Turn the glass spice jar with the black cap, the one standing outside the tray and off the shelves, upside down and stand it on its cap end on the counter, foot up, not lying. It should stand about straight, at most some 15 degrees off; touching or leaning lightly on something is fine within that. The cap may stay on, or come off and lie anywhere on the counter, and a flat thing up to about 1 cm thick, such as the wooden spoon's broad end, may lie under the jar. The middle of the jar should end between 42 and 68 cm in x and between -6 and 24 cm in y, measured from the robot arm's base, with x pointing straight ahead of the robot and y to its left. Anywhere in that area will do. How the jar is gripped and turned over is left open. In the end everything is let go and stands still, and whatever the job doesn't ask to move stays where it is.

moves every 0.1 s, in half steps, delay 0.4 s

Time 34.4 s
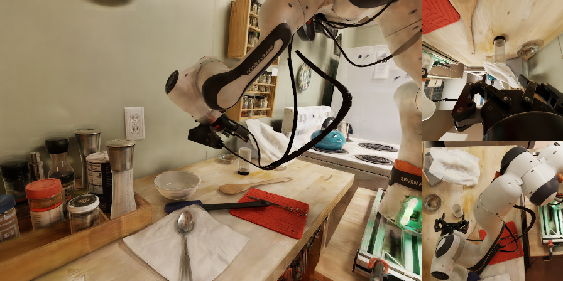C514 R532547440565554553436500577088e585443388

hold
hold
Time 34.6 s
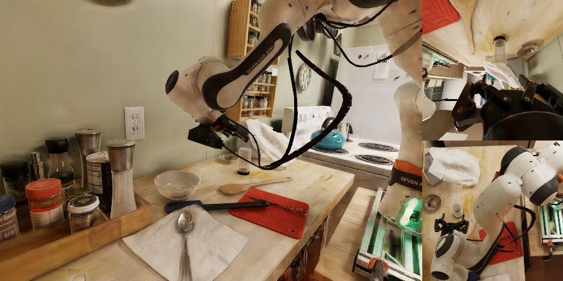C514 R532547440565554553436500577088e585443388

done
